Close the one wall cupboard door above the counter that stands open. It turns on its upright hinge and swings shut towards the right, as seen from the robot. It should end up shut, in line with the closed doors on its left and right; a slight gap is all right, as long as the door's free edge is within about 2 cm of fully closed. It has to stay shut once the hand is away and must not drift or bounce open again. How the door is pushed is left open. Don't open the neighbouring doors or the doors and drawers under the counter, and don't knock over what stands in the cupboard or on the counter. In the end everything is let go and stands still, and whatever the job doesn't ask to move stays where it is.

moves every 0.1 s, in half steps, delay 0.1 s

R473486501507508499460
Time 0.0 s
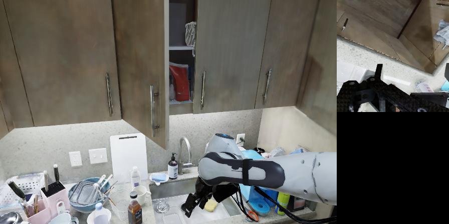C519 R524658403472596494430475433088e602568307

R447472501514516498460
R434464501517520497460
R412448500525526494460
R397434505532532492460
R389422509536538492460
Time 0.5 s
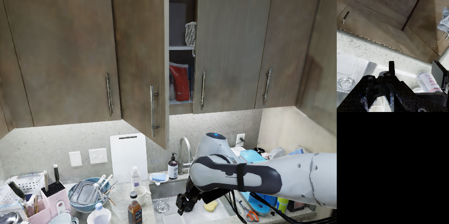C519 R513653403473596504424481438052e600568305

R382416513536540492460
R387412522536542492462
R389412534536542492471
R390410545536544492480
R390408550536544492490
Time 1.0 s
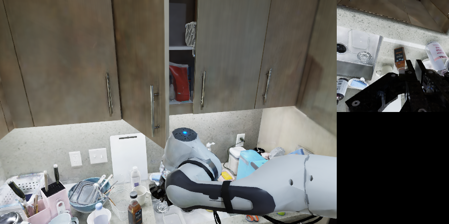C519 R491637403482593532411498454006e593567304

R397404555535544491500
R402398557533544491500
R410390565533544491500
R415386572532544492500
R426382583532546492500
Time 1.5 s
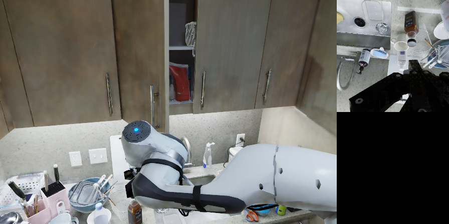C519 R473618409497582557403511478000e579568312

R434382589532546492500
R450384598533544495500
R459388602532544497500
R481396607530544496500
R499404611530544496500
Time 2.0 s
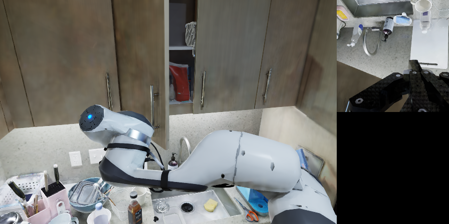C519 R465594424517566573402518506000e561573326

R513426602526540496500
R524444594523536497500
R528464576518530499500
R530474561516524498500
R530482546513516501500
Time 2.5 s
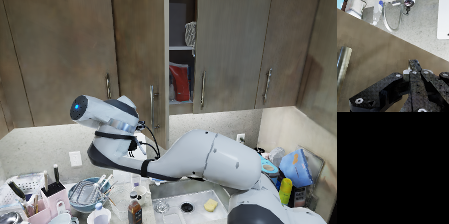C519 R470581442534552578406518529000e547582337

R535488535510508502500
R541494531507500503500
R547494536507492503500
R563498546507486503500
R580504551505484502500
